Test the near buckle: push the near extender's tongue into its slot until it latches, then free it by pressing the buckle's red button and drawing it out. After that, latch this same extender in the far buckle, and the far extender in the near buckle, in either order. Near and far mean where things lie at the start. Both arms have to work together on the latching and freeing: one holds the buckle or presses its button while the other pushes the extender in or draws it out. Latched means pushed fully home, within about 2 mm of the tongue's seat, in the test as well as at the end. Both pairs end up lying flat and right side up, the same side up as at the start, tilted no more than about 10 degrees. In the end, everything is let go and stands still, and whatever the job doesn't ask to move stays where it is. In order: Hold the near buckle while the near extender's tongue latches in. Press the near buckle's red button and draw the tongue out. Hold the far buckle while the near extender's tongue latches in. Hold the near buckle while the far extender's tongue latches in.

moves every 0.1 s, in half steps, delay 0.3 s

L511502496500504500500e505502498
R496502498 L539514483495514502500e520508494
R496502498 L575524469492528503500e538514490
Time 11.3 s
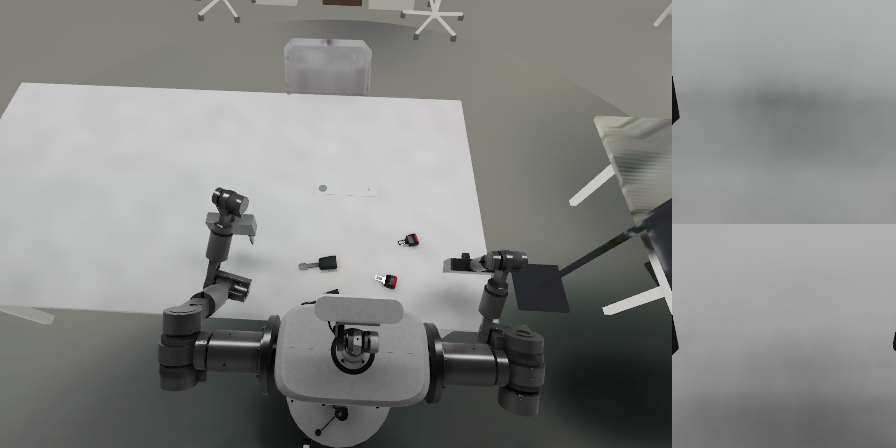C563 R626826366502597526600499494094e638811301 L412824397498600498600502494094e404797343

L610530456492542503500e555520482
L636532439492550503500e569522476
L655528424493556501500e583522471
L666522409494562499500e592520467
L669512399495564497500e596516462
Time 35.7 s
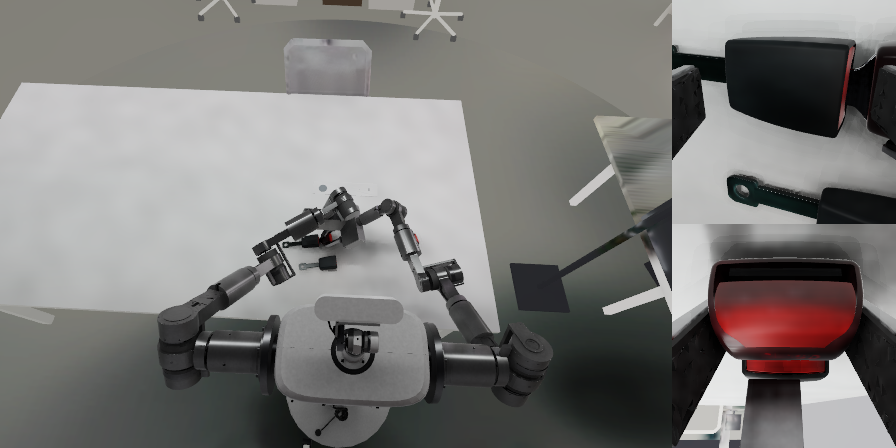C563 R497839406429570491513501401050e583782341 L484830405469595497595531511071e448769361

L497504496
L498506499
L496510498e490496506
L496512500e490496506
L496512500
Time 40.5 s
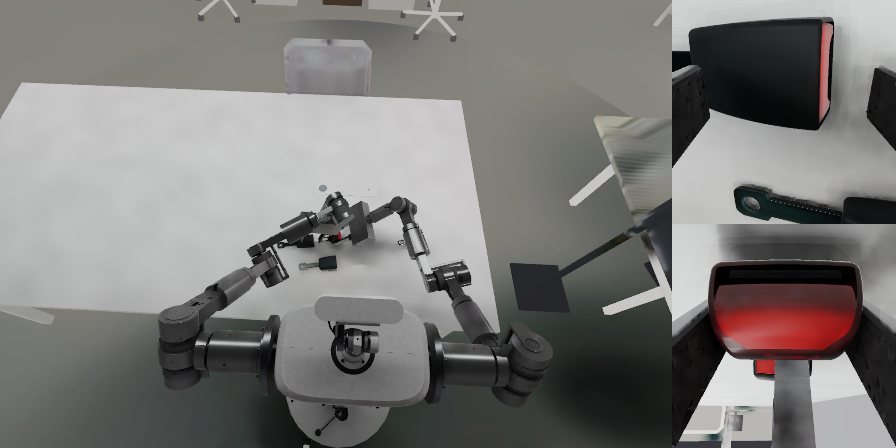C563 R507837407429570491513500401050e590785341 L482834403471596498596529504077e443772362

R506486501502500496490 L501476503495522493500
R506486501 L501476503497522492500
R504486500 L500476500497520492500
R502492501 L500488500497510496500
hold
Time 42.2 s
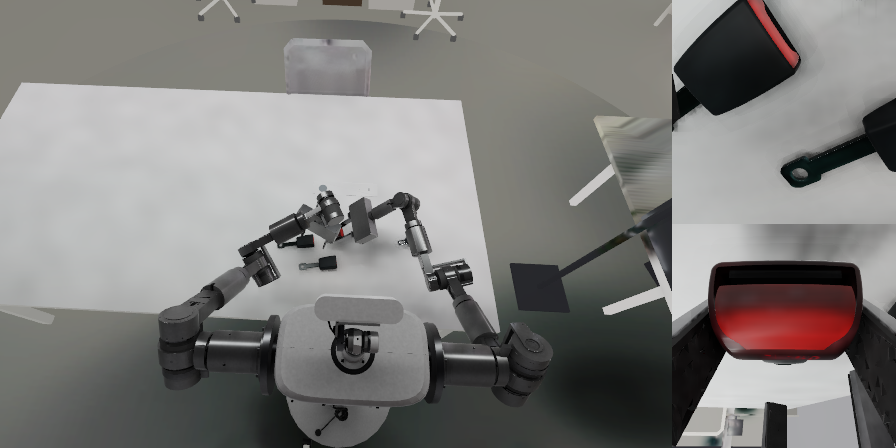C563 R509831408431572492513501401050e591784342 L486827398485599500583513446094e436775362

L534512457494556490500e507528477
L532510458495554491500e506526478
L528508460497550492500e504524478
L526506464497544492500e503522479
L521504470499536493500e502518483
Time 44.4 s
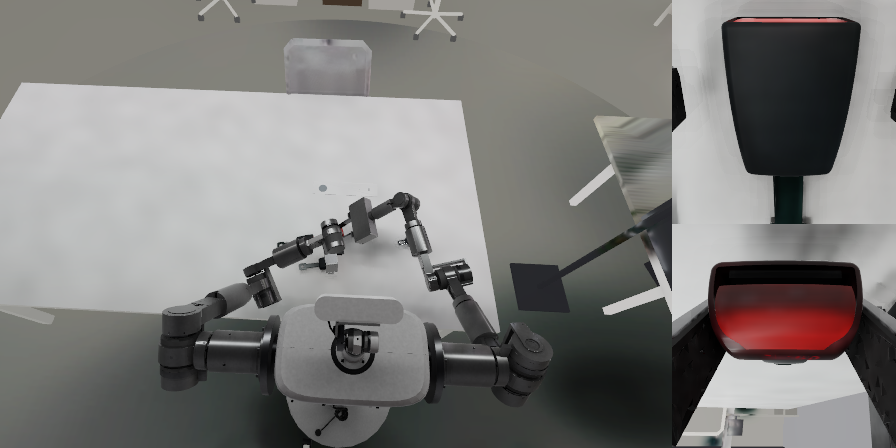C563 R509831408431572492513501401050e591784342 L501839380500600501510501401084e438790349

L500510500
L500508500
L500506500e508508488
L500502500500500500493e509506491
L501500498500500500493
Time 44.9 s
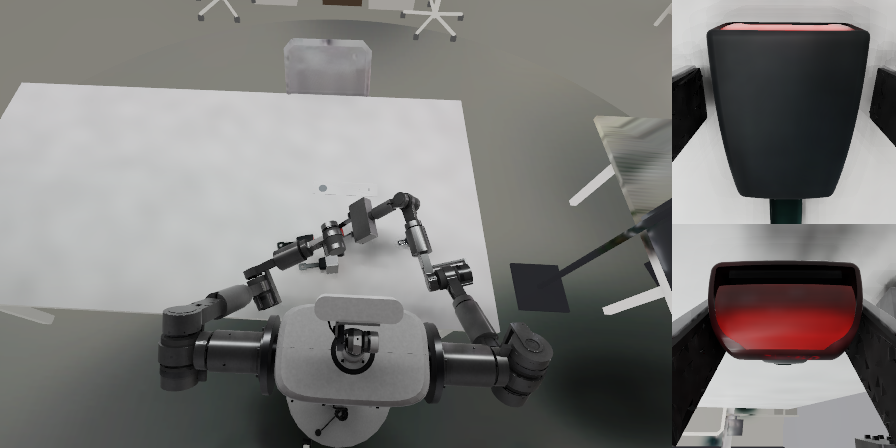C563 R509831408431572492513501401050e591784342 L502841380501600501510501401070e438791348

L500500500500500500486
L500500500500500500486
L500500500500500500486
L500500500500500500486
L500500500500500500486
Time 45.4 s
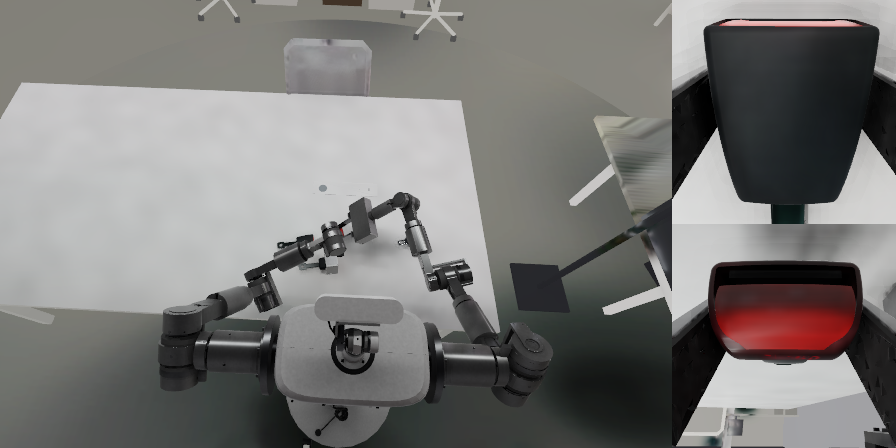C563 R509831408431572492513501401050e591784342 L501842380500600501510501401054e438792347

L500500500500500500493
L500500500500500500493
L500492500500500500493
L500484500
L500482500
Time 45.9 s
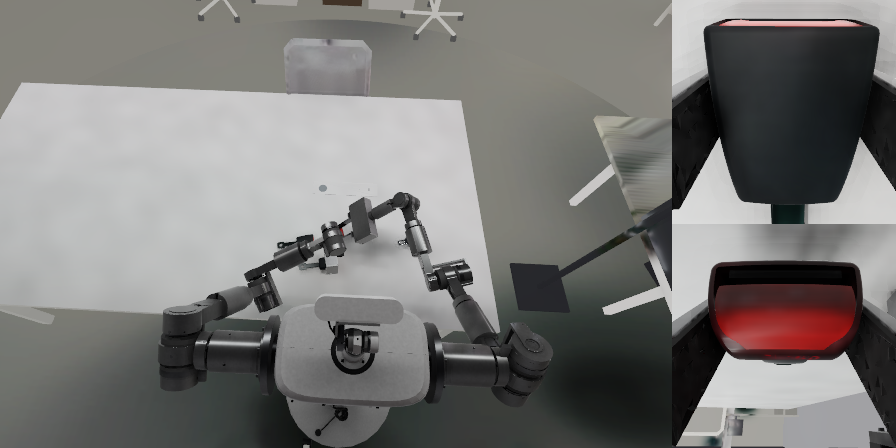C563 R509831408431572492513501401050e591784342 L501842380500600501510501401050e438792347

L502480501
L502480501
L500480500
L500488500
hold
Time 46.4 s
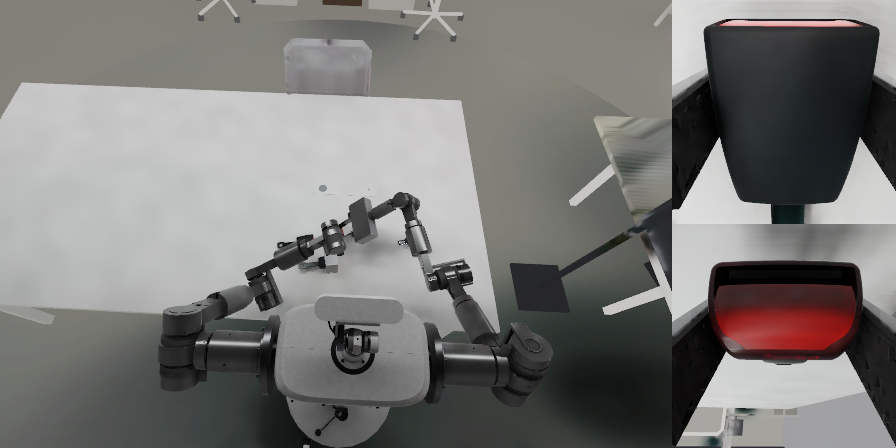C563 R509831408431572492513501401050e591784342 L501839380500600501510501400050e439791347

hold
hold
L488506488e488512492
L457516461e463538471
L433522441501496498490e444556455
L444518451e453546460
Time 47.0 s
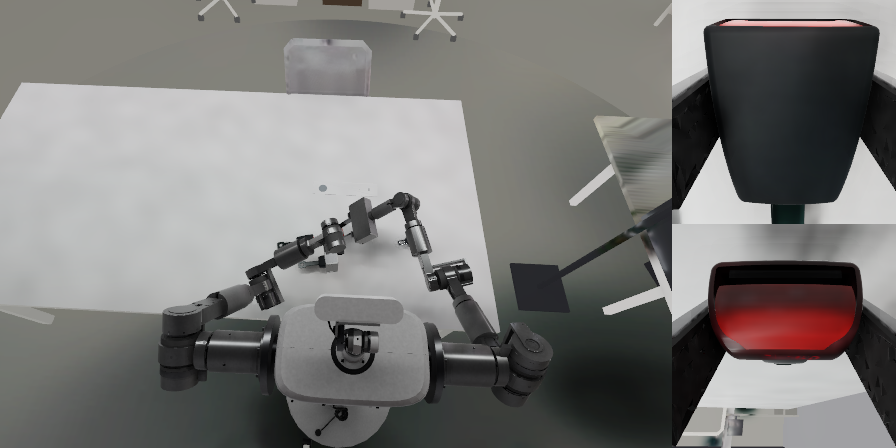C563 R509831408431572492513501401050e591784342 L501836379501600501510501400050e439791347

L475510479e480518481
L495502496
hold
hold
hold
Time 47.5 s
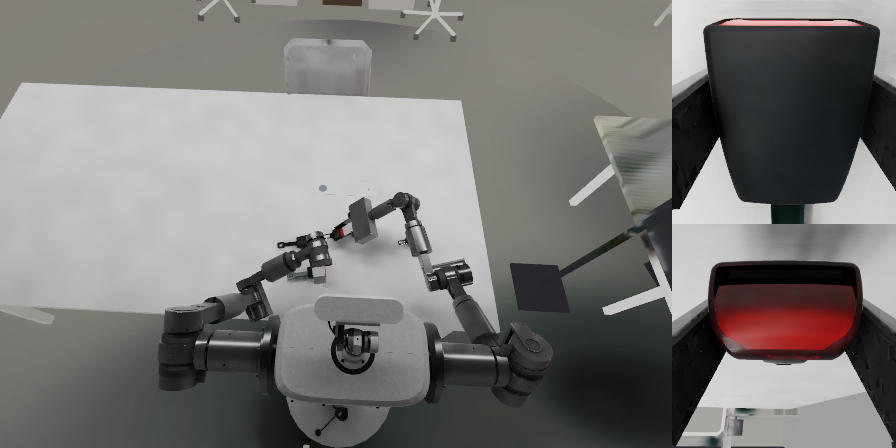C563 R509831408431572492513501401050e591784342 L490840370501600501512501401050e430800340

R501502494e500506496
R505508476e506526478
R509512453498500504490e512548457
R515518432497502505490e517566437
R519522414499502506490e520576421
R522522404499500506490e521574410
R525522399e519566409
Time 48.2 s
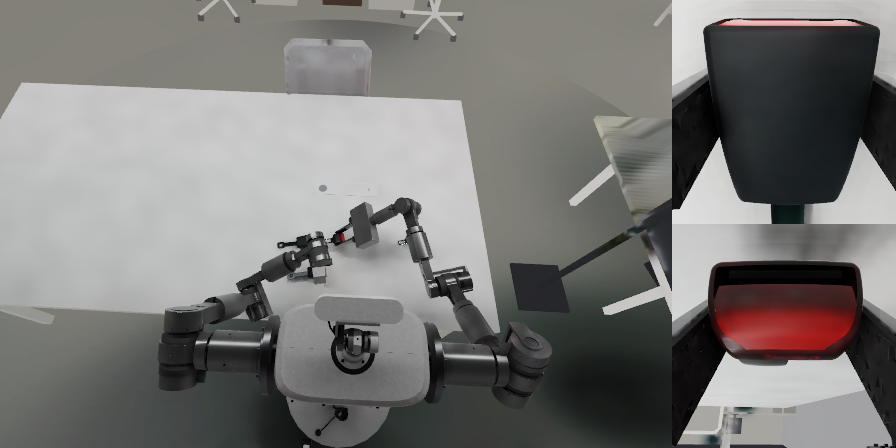C563 R510833401430571492512501401050e593791335 L490840369501600501512501401050e430800340

R525514408498502504490e519554416
R520510425e516542430
R512508452e509522458
R504504482e503508484
R502502496
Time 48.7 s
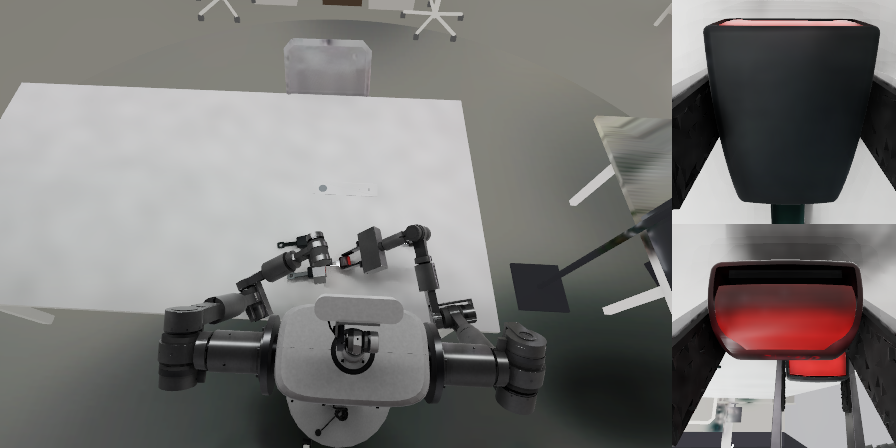C563 R516836379427568493511501401050e598807315 L490840370501600501512501401050e430800340

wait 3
R493498501
R487496500
R485494499
R485496499
R485498499
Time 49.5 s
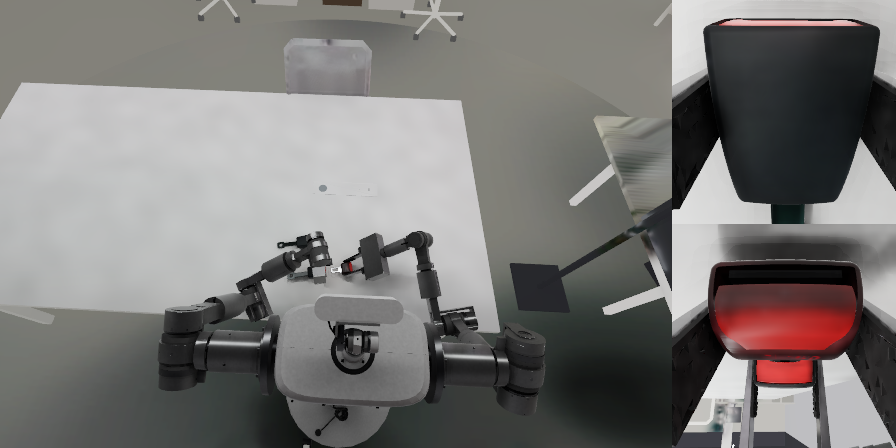C563 R517837372427567492511500401050e599810310 L490840369501600501512501401050e430800340

R483498498 Le511506487
R483500498 Le513508486
R484500497
R483502498 L500502500
R483506498 L499504502
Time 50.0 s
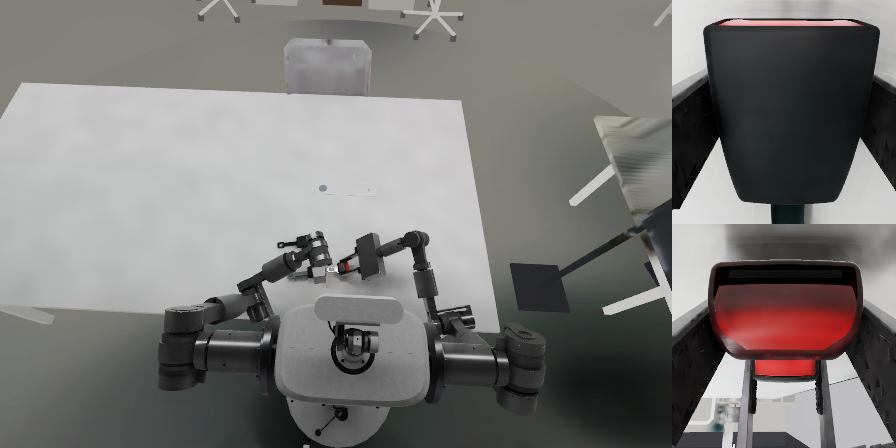C563 R513836372427567492511501401050e596810310 L490840370501600501512501401050e431800340

R486504498 L499504502
R486504498e505498507 L500506500
R487504498e507498508 L500506500
R489504499 L498504499
R489504499 L500504500
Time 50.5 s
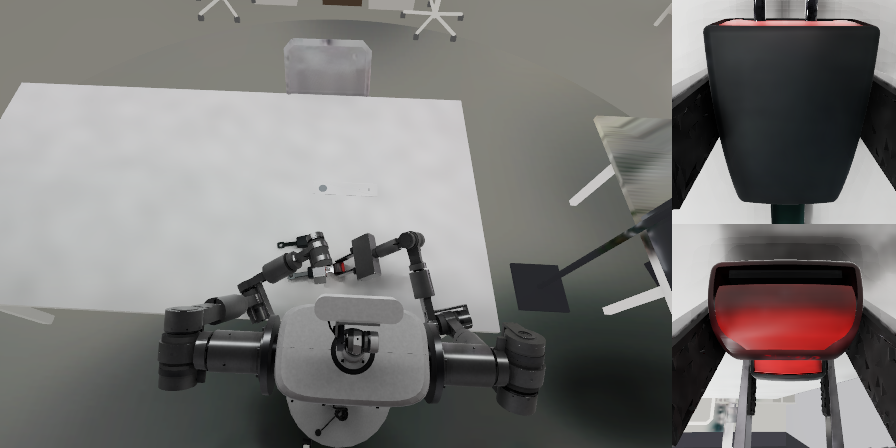C563 R509837372427568493511501401050e594810310 L490840370501600501512501401050e431801339

R492502498
R492500498 L500502500e511506487
R491502500 L500502500e511508487
R491502500 L501504498
R492502498
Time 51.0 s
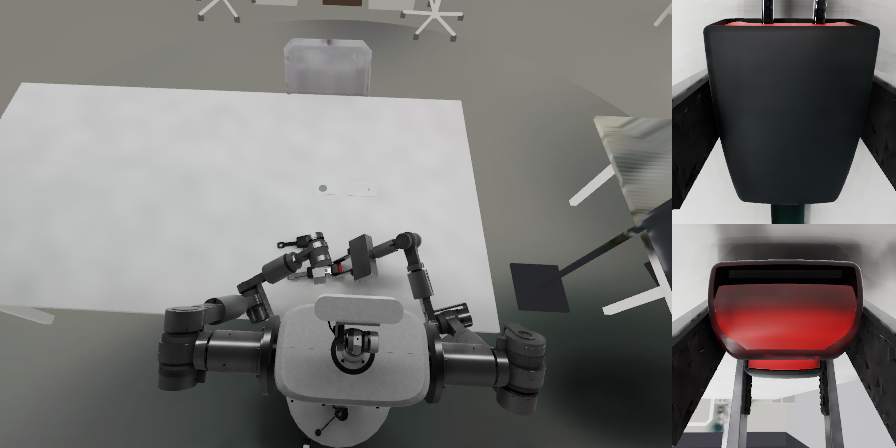C563 R507838372427568493511501401050e594810310 L490841370500600501512501401050e431801338

R494502499e510498507 L500502500
R494502499e511498510 L499504502
R494500499
hold
R496500500
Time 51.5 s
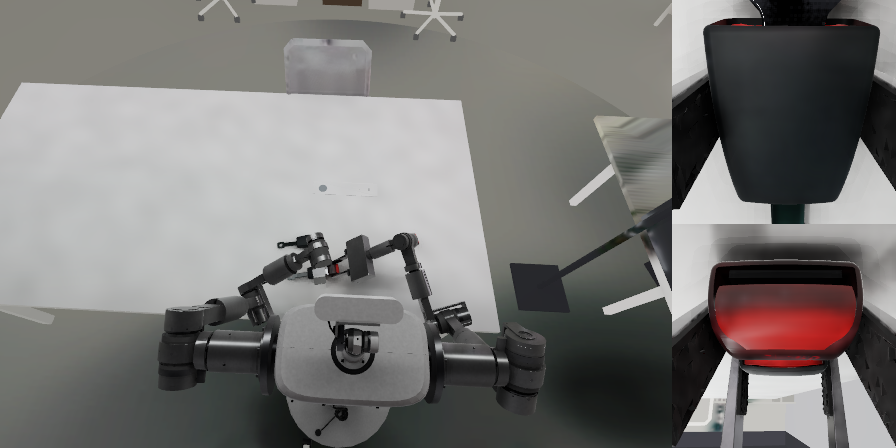C563 R504839371426567492511500401050e594809310 L490842370501600501512501401050e432802337

R496502500 L500502500
R496502500
R496502500
R496500500 L500502500
R495500497e507498508
R495502497e510498507
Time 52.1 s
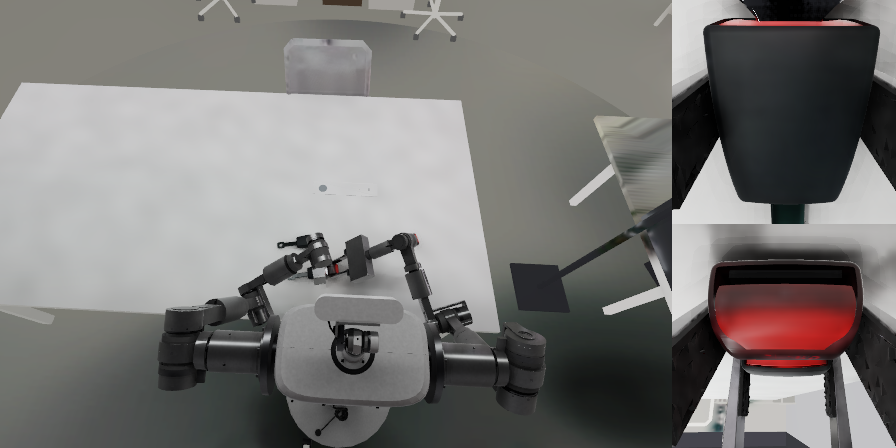C563 R503839371427567493511500401050e594809311 L490842370501600501512501401050e432802337

R496502500
R496500500 L500502500
R496500500
hold
hold
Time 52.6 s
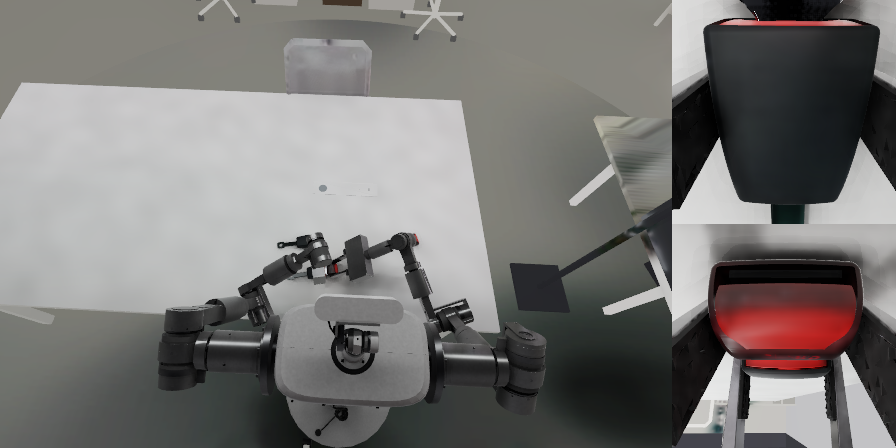C563 R503840372427568493511501401050e596809312 L489842370500600501512501401050e432802337

hold
hold
R498498499500498500519 L503502499498500499519
R498498499500498500519 L503502499498500499519
R499500497500500500506 L500500500500500500506
hold
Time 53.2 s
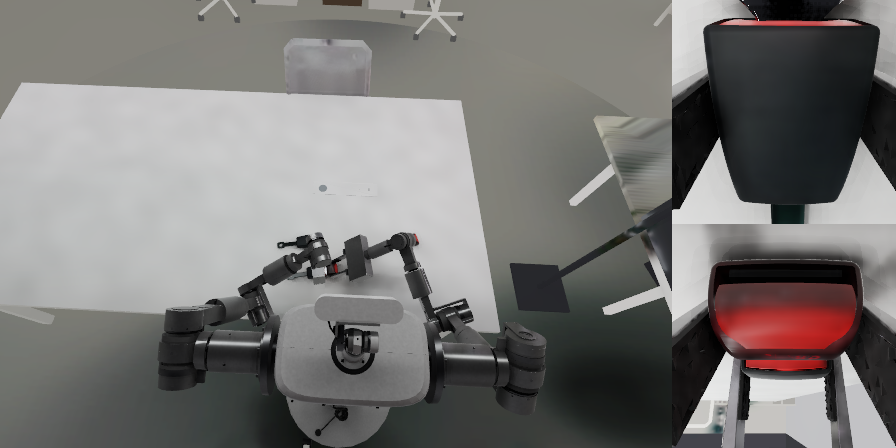C563 R502840372427568493511501401056e595809312 L490843370501600501512501401056e432802337

hold
hold
R503492499500500500526 L500492500500500500526
R506482501500500500526 L500484500500500500526
R508478502500500500508 L500480500500500500508
R508478502 L500480500
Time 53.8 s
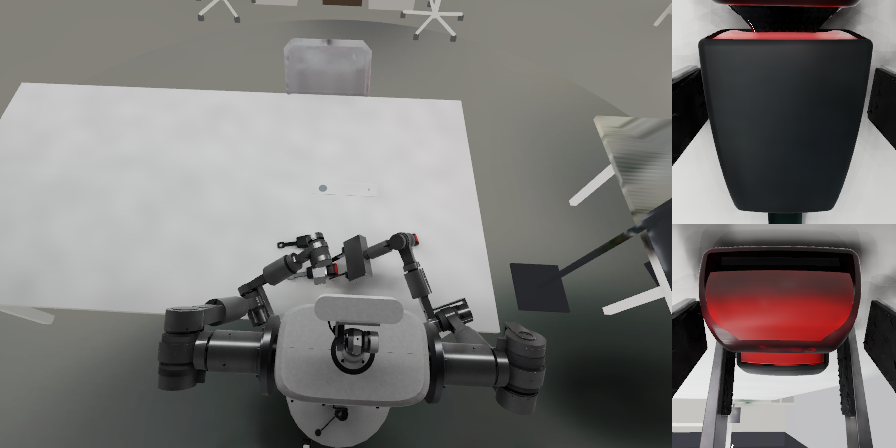C563 R502839371427567492511501401077e595809312 L490843370501600501512501401077e432802337

R506478501 L500480500
R506478501 L502480501
R508478502 L502480501
R508478502 L500478500
R507478499 L500478500
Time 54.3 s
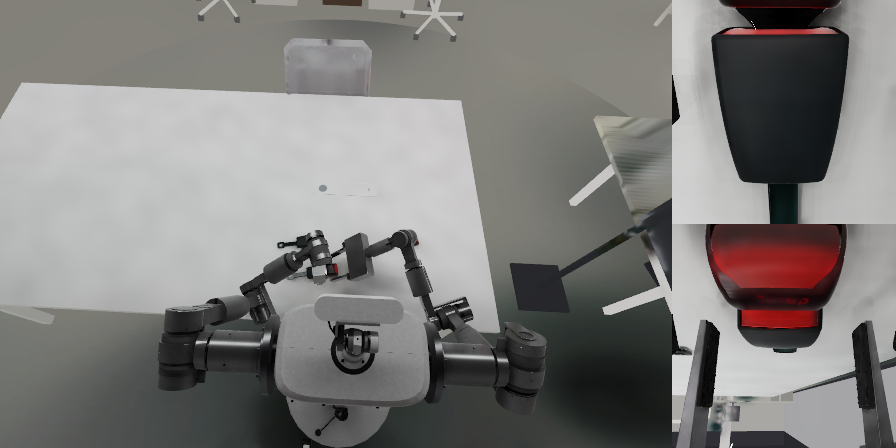C563 R503833371427567492511501401094e595808314 L490838370501600501511501401094e434801338

R508476502e514496513 L500480500
R508478502e515494514 L500480500
R508478502 L499480502
R508478502 L502480501e498486519
R508478502 L502480501e495486520
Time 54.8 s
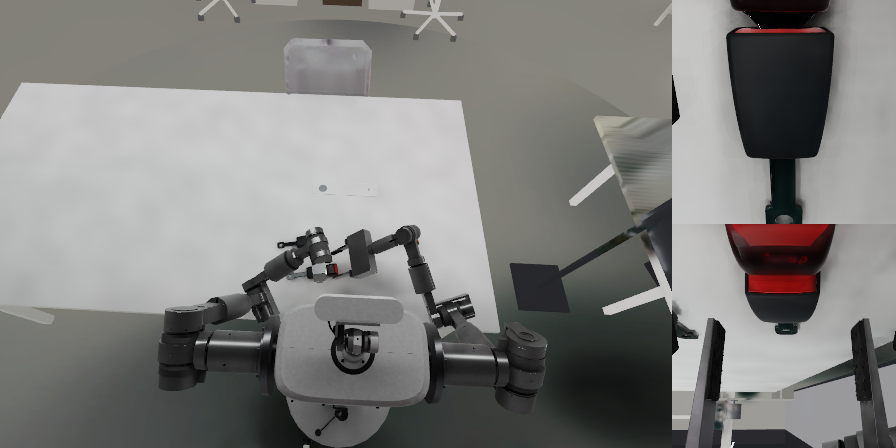C563 R505827372426567492511501401094e597807316 L490832369501600501511501401094e436799340

R504488500 L499488502
hold
hold
hold
R519512511502498496500e514496509
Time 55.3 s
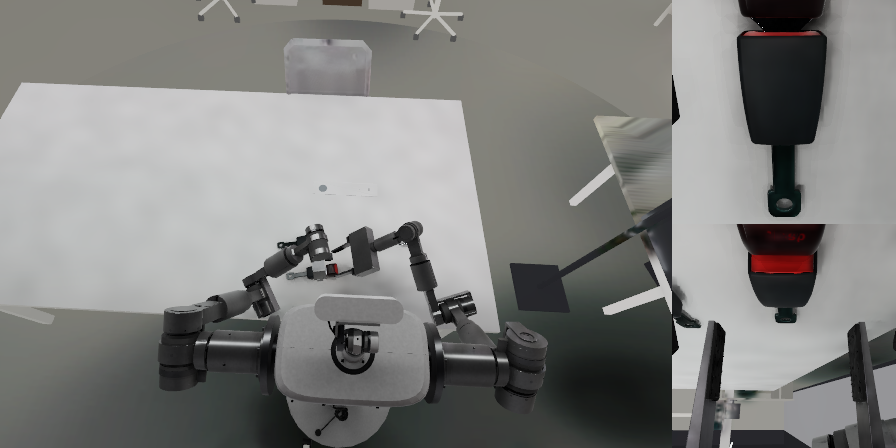C563 R506822371426567492511501401094e599806319 L491828370502600501511500401094e436796343

R576538541504492487500e546486533
R650560577505488476500e587468560
R712560604506488470500e618450573
R751540615506490470500e635432574
R766510606503494475500e638422564
R750484585502498483500e624420547
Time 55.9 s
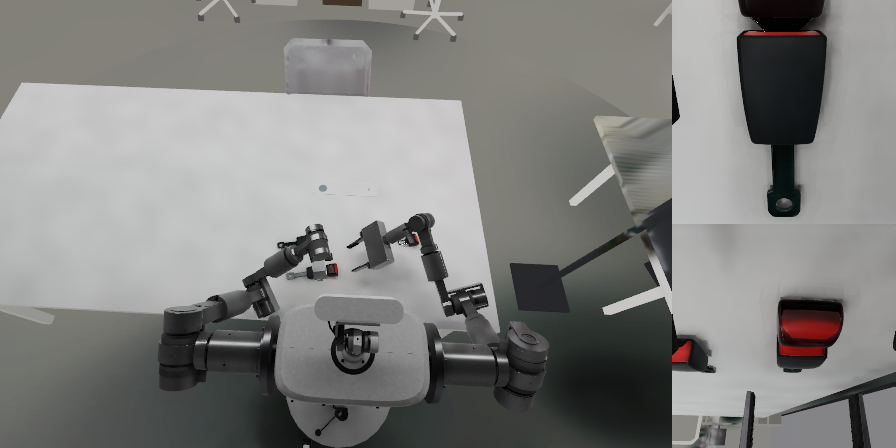C563 R529832383436576489519502402094e611801327 L491828370501600501512500401094e436796343

R700472559501502489500e599432530
R624476533501502494500e561456516
R547488514e522482506
R507496503
hold
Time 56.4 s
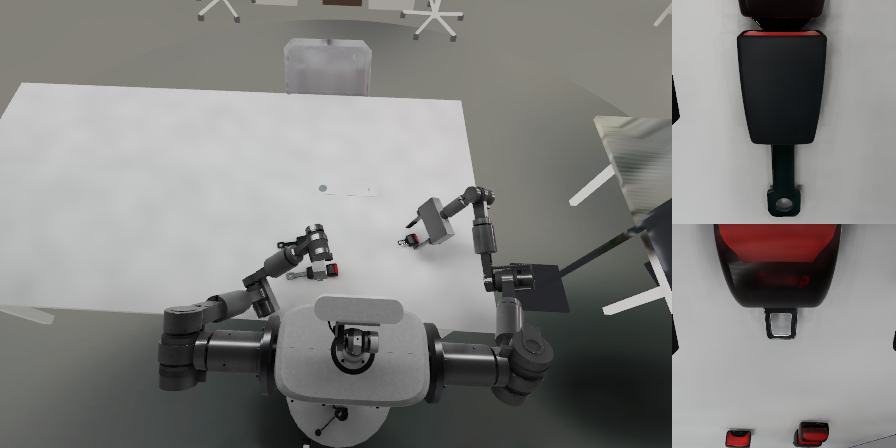C563 R587833404451586489523500403094e641784340 L491828370501600501512500401094e436796343

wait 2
L495506520e493494510
L482516569501502503500e475478533
L461522621500504504500e460458556
L444518648e453446566
L442510639e454446558
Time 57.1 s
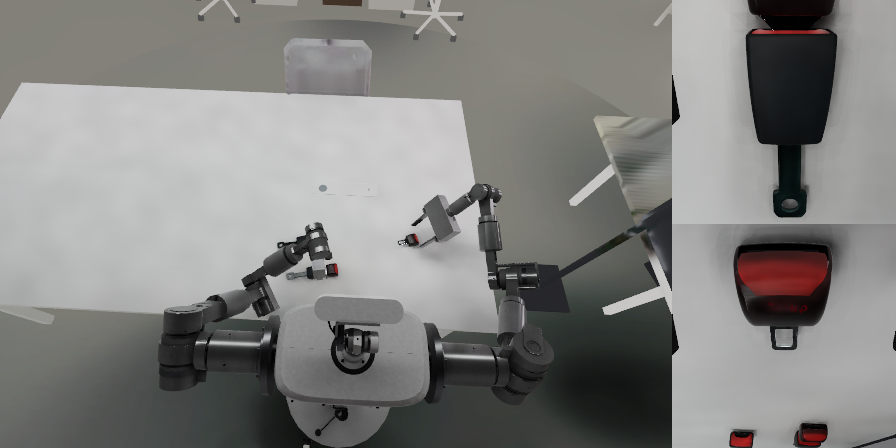C563 R593831406452587489523500403094e644781341 L490829373501600501511500401094e435795345

L459502594e470462539
L482498538e489484514
L497500507
hold
hold
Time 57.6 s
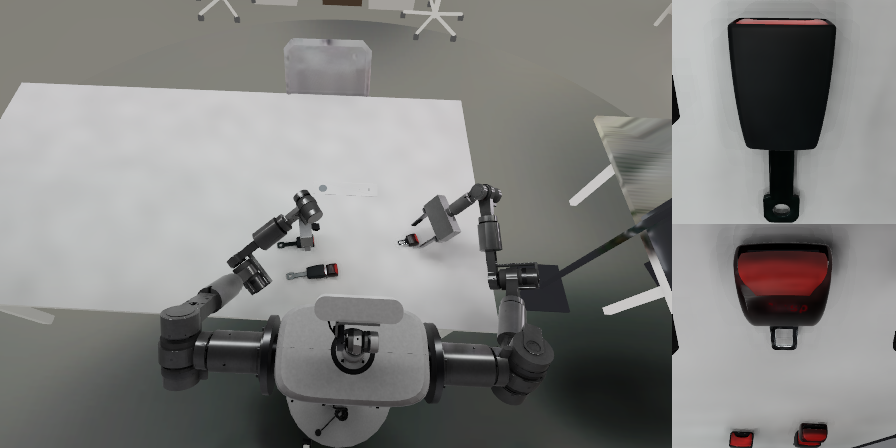C563 R593831406452587489523500403094e644781341 L478832404499600501511501401094e425784357

hold
R498510499 L501508498499502497500
R499518502 L501518498
R496520500 L500520500
R492520498 L500520500
R492522498500500500493 L500520500500500500493
R492520498500500500493 L498520499500502500493e486500502
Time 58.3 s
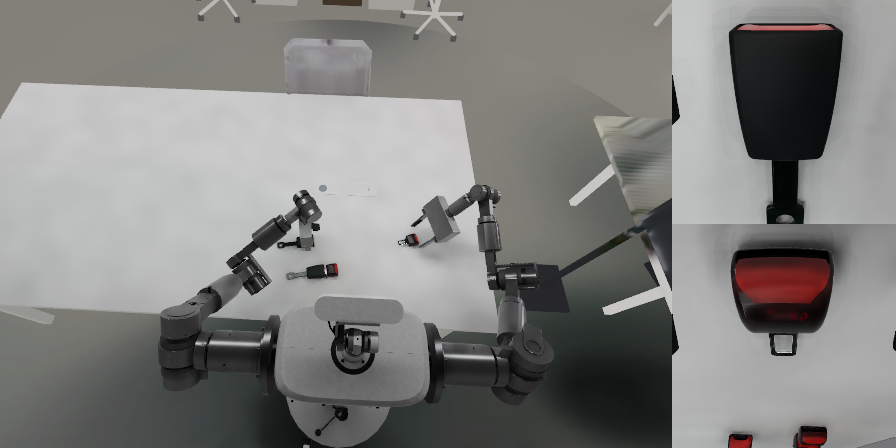C563 R593832406452587489523500403094e643782341 L478834404501600501510501400094e425784357

R492520498500500500486 L498520499500502500486e483500503
R492520498500500500486e479512497 L498522499500500500486
R492516498500500500488e479512497 L501518498500500500488
R492512498500500500491 L500512500500500500492
R496508498 L500506500
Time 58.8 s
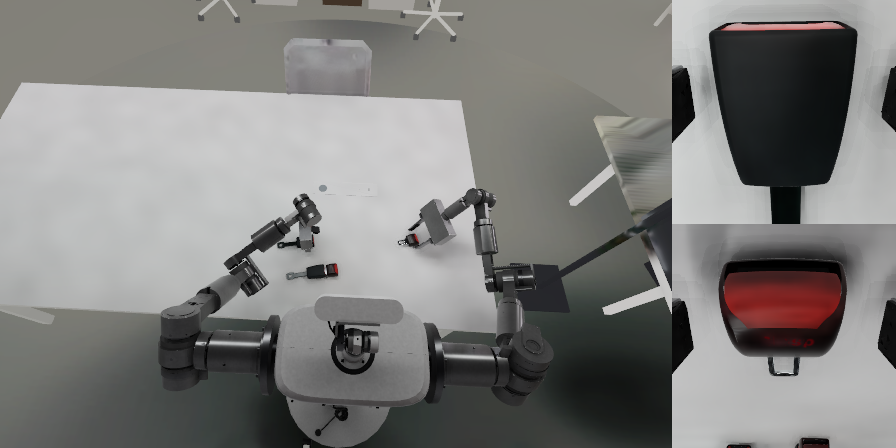C563 R591838405452587489523500403079e641784339 L478840404501600500508500400078e422785356

R498506499 L500504500
R500502500500500500493 L500504500500500500493
R500500500500500500493 L500502500500500500493
R500500500500500500486 L500500500500500500486
R499500502500500500486 L500500500500500500486
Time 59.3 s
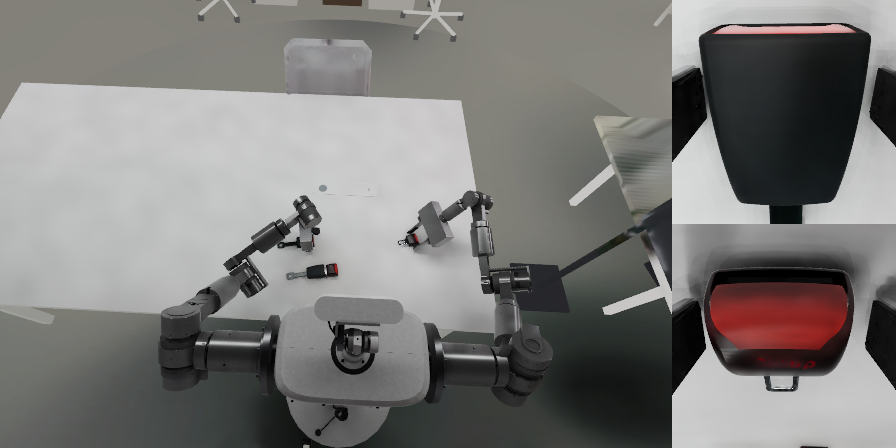C563 R589841405452587489523500403068e639786339 L478842404501600501509500400068e422786356

R500500500500500500486 L500500500500500500486
R500500500500500500486 L499500502500500500486
R500500500500500500486 L500500500500500500486
R500500500500500500493 L500500500500500500493
R500500500500500500493 L500500500500500500493
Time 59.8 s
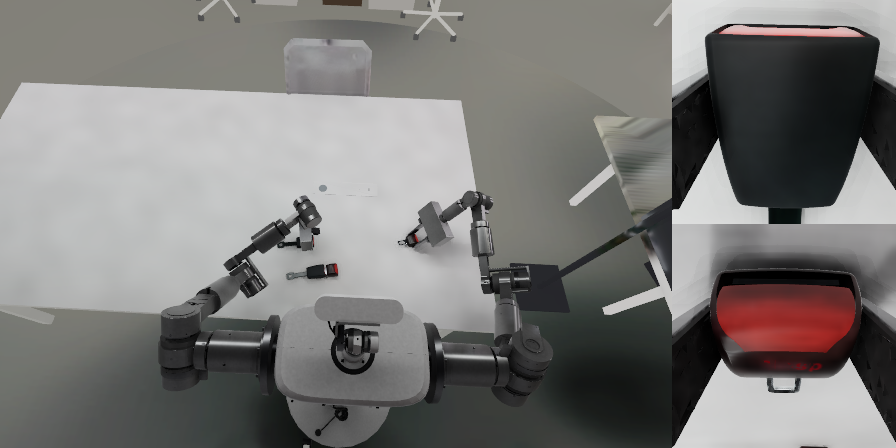C563 R589841405452587488523500403051e639786339 L478842404501600501509500400050e422786356

R500490500500500500493 L500494500500500500493
R500480500 L500490500
R500478500 L500488500
R499478502 L500486500e493488510
R500478500 L502486501e492488512
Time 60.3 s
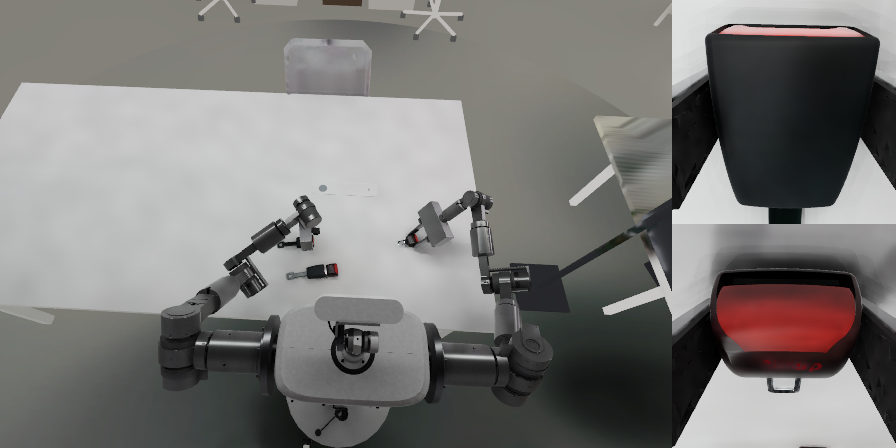C563 R589841405452587488524500403051e639786339 L478842404501600500509500400050e422786356

R500476500 L499488502
R500476500e488498506 L500488500
R500478500e487498505 L500486500
R498480499 L500486500
R498478499 L502488501
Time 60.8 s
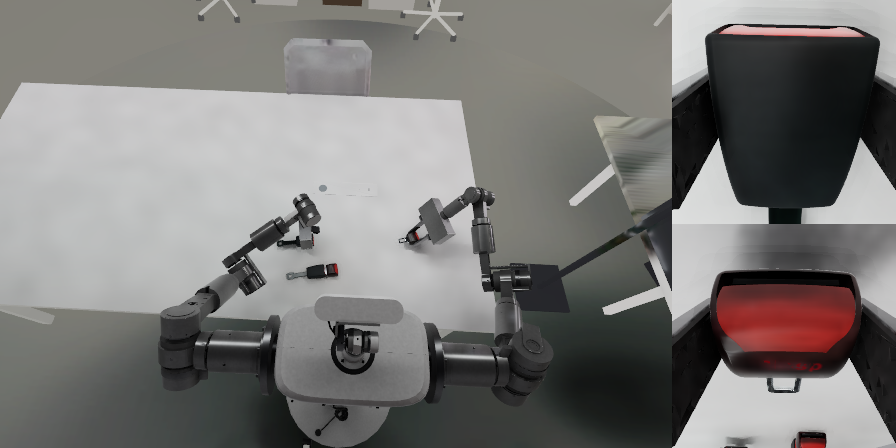C563 R589834405452587489524500403051e639784340 L478839404501600500508500400050e421784358

R500486500 L502494501
L500498500
hold
hold
R478504505498502499490e487500505
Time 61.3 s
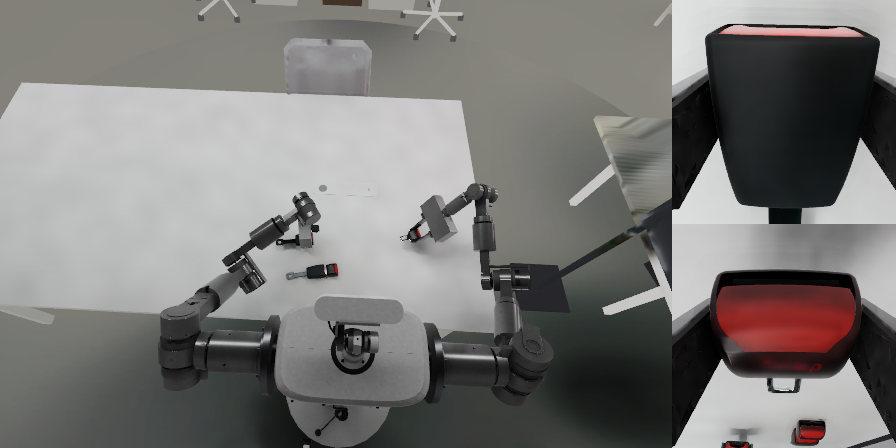C563 R589830405452587489524500403051e637783341 L478836404501600500508500400050e421783358

R419516516498506499490e449502513
R345524527500510500490e402506519
R284526524500512500490e365502522
R251522511500512500490e344494516
R246512493500510500490e340488505
R264502477502508501490e354484494
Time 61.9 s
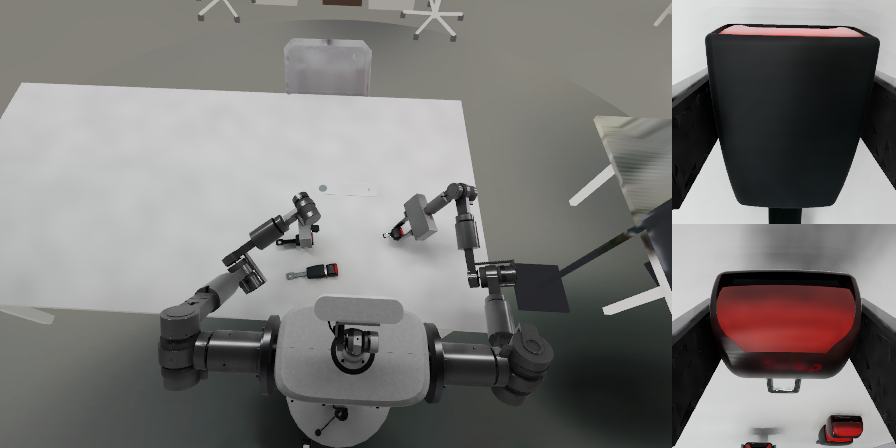C563 R566833409452587491517499401051e623784344 L478836404501600500508500400050e421783358

R312496471504506502490e386486487
R382494477e430490488
R456496490e474496494
R492498498
hold
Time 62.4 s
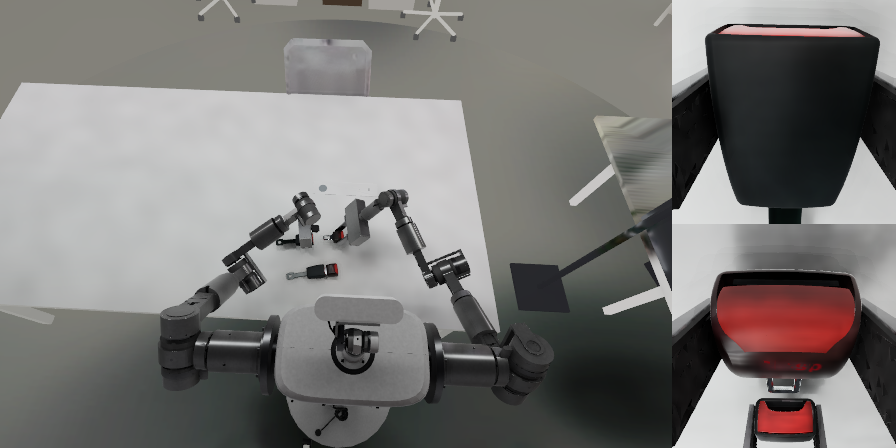C563 R508835406451587496508500400051e588781344 L478836404501600500508500400050e421783358

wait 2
R493500501
R488498503
R487498505
R484498501
R485498499
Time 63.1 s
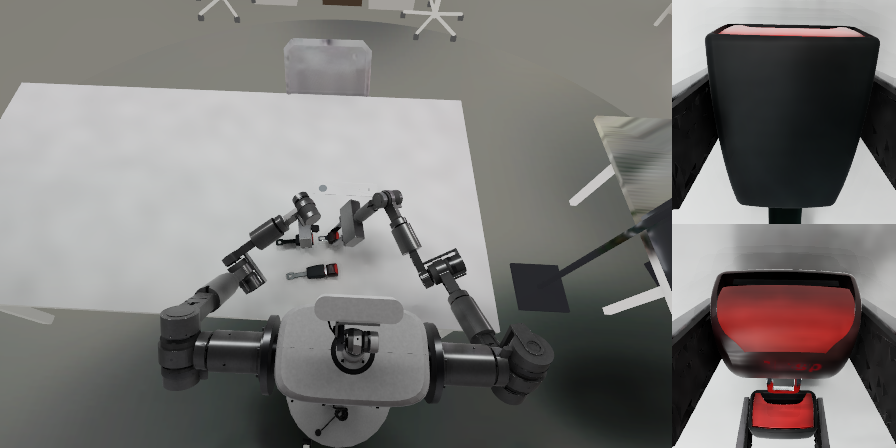C563 R505835406451587496508500400051e585780344 L478836404501600500508500400050e421783358

R485500499502500501490
R484500501
R485500499
R483506498 L500506500
R480510499 L500510500
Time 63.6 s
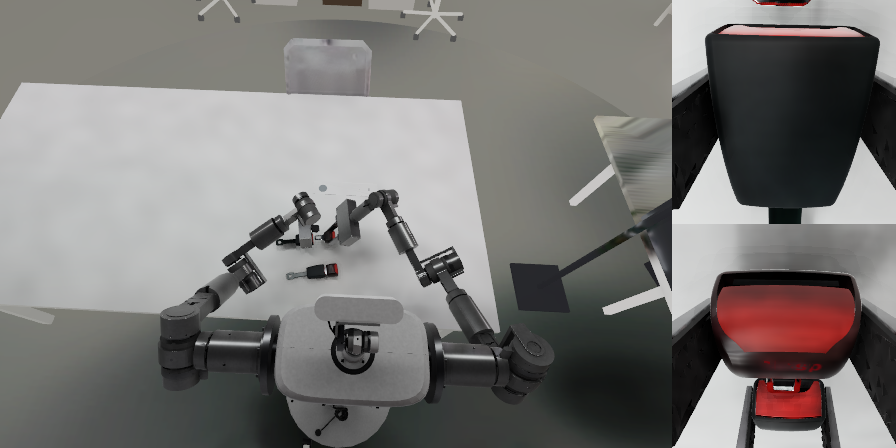C563 R501835406450587497508501400051e582778344 L478836404501600500508500400050e421783358

R485508499 L501510498
R487508498 L501510498
R487508498 L500508500
R487508498 L500508500
R487508498 L500508500
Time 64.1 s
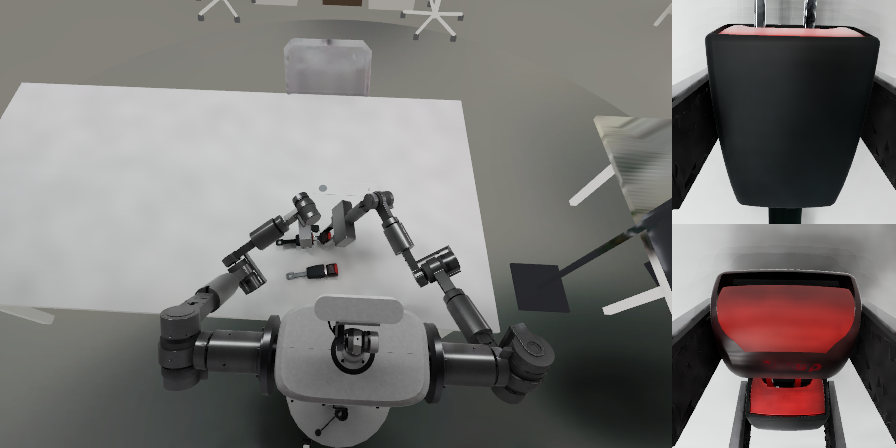C563 R497837406450587497508501400051e579777344 L478837404501600501509501400050e421784358

R491504500 L501506498
R493504501 L501506498
R493506501 L503506499
R493504501 L503506499
R491504500 L501506498
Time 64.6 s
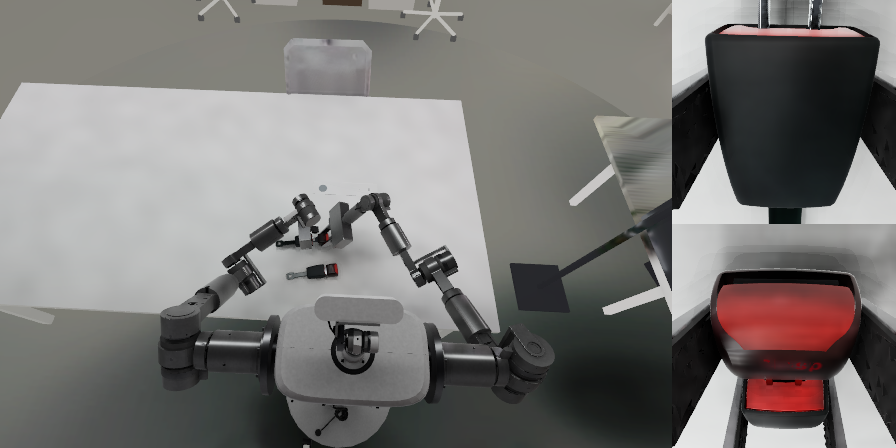C563 R494839405451587497508501400051e577776344 L477840404500600501510501400050e420784357

R493504501 L500504500
R494504499 L502504501
R494504499 L503504499
R496502500 L501504498
R496500500
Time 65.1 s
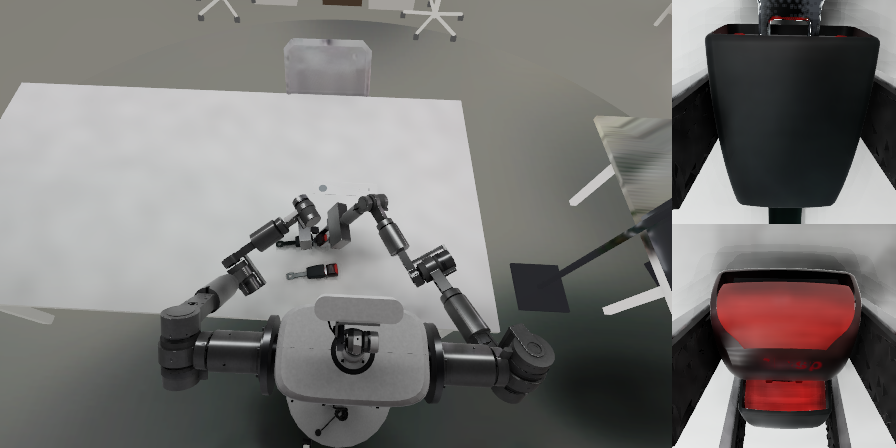C563 R492841405451587497508501400051e576775344 L477841404500600501510501400050e420785357

R496502500 L500502500
R496502500
R496502500 L500502500
R496502503 L500504500
R496502500 L500504500
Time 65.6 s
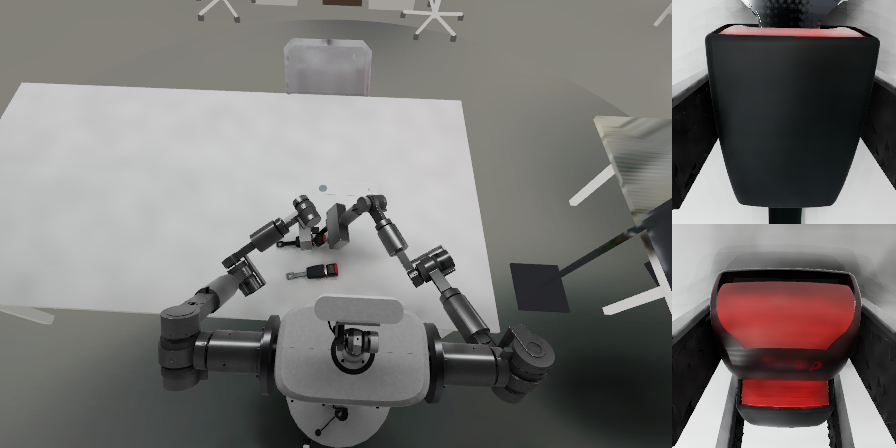C563 R491841405451587497508501400051e575775344 L477841404501600501510501400050e420785357

R496502500
R496502500 L501504498
R495500502 L501504498
R495502502
R496502500 L503502499
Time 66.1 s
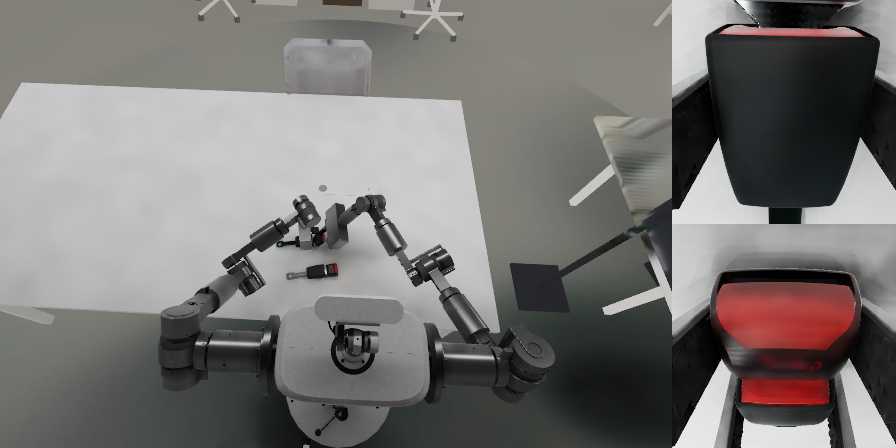C563 R490841406451587497508501400051e574774344 L477842405500600501509501400050e420785357

hold
hold
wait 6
R499500502499502502519 L503502499500500500519
R499500502499502502519 L503502499500500500519
R500500500500500500506 L500500500500500500506
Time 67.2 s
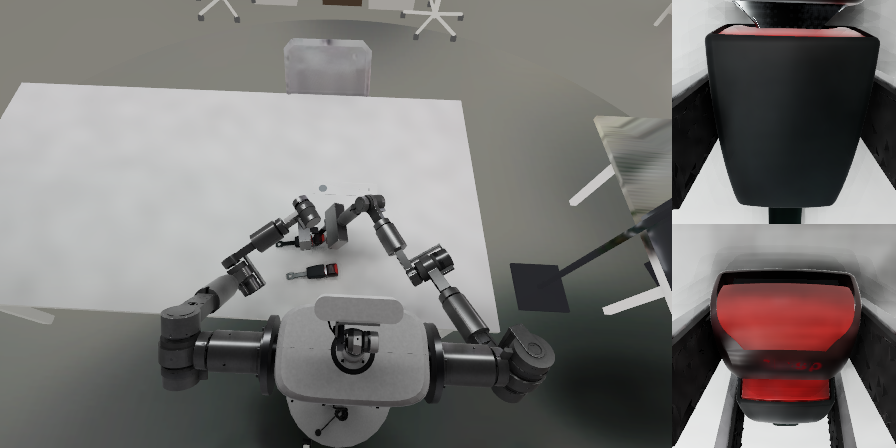C563 R490842406451587497508501400051e573773344 L476842405500600501510501400050e420785357

hold
hold
hold
R502492501500500500526 L500492500500500500526
R504482500500500500526 L500484500500500500526
R508480502500500500508 L500480500500500500508
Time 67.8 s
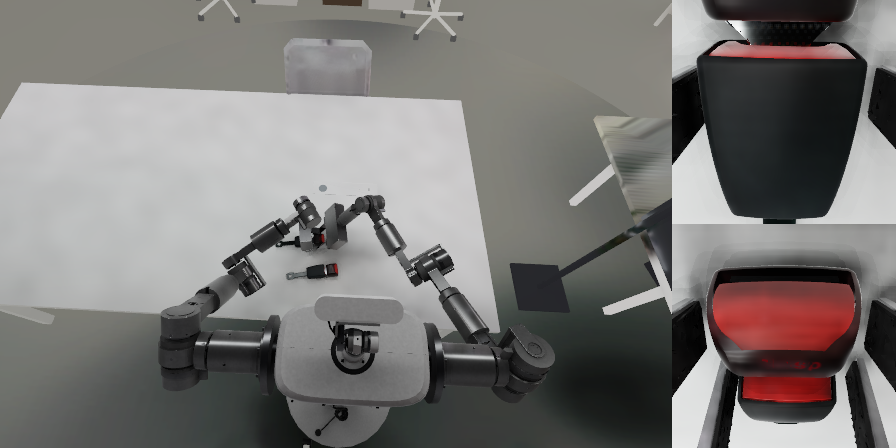C563 R489842406450587497508501400069e573774344 L478842404501600501509501400068e421785357

R508480502 L500478500
R508480502 L500478500
R507480499 L499480502
R507480499 L499480502
R508480502 L500478500
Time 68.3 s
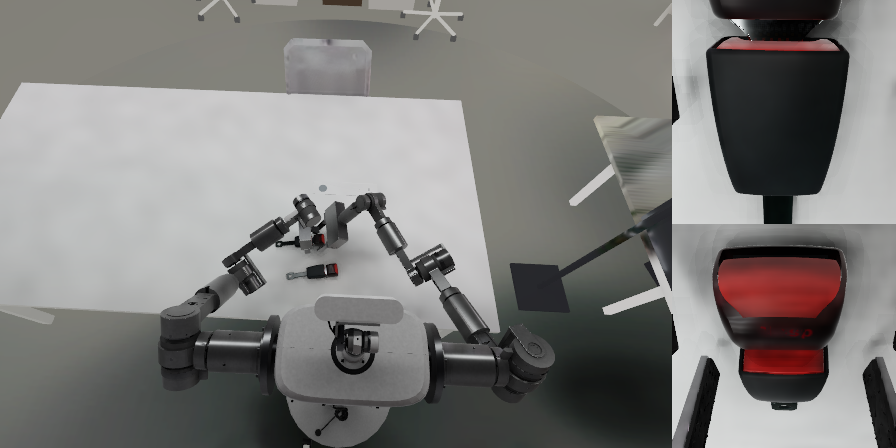C563 R490838405450587497508501400094e574774344 L478839404500600501508500400094e421784357

R508480502 L502480501
R508482502 L502480501
R504490500 L500488500
hold
hold
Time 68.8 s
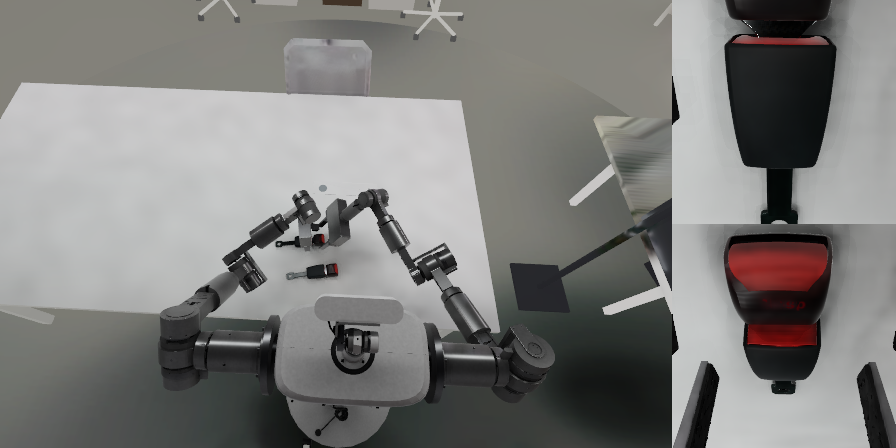C563 R492832405450587497508501400094e576774345 L478833404500600501508500400094e421782359

hold
hold
hold
hold
hold
